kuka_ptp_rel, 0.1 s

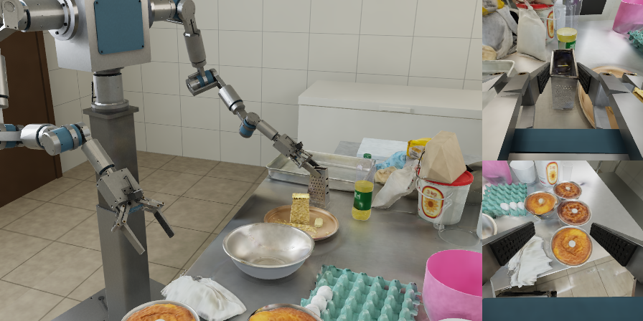R joints 111 -75 -86 -79 17 53 -7, 628 -412 265, 74 -2 -67, -1 -100 1, 93. L joints -84 -67 115 -69 69 20 -103, 605 516 152, 84 11 -53, 12 -99 -1, 44. Torso joints 359. Base. Camera 1386 -1138 862, -54 77 -34, 82 58 0

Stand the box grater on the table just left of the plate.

L: PTP_REL {A1 -0.04, A2 -0.39, A3 -0.44, A4 0.50, A5 1.09, A6 -0.37, A7 -0.63}
L: GRIP(34.0)
